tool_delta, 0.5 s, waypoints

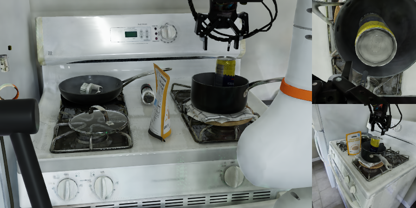R 184 272 1139, 0 100 -1, -99 0 -14, 84. Camera 494, 0 36 93, 100 0 0

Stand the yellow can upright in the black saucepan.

R504499474500498499500
